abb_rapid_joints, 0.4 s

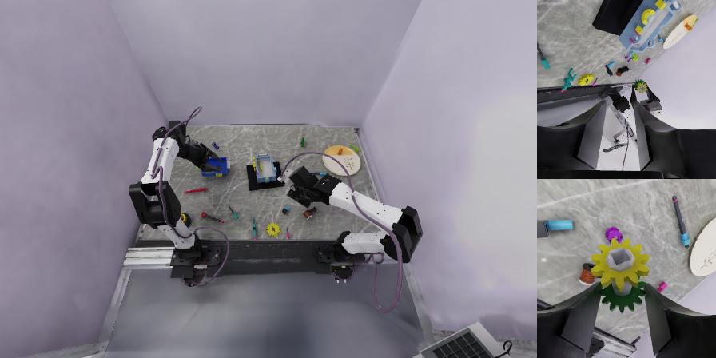R joints 46 70 55 -49 19 -17, 220 -166 141, 52 7 -85, 74 -53 41, 54. L joints 5 95 88 -71 40 -46, 320 205 224, 21 -62 -75, 65 -48 58, 36. Camera -196 22 937, 53 -3 -85, -2 -100 2
T_ROB_R: MoveAbsJ [46.4,70.4,54.6,-48.9,19.1,-16.5], vmax, fine, tool0;
T_ROB_R: g_MoveTo 54.1;
T_ROB_L: MoveAbsJ [4.8,95.5,88.3,-71.0,39.9,-45.8], vmax, fine, tool0;
T_ROB_L: g_MoveTo 36.2;

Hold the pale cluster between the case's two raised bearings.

T_ROB_R: MoveAbsJ [54.2,74.7,56.3,-32.1,25.9,-13.4], vmax, fine, tool0;
T_ROB_R: g_MoveTo 13.1;
T_ROB_L: MoveAbsJ [5.8,99.3,91.7,-79.5,46.8,-48.7], vmax, fine, tool0;
T_ROB_L: g_MoveTo 35.9;
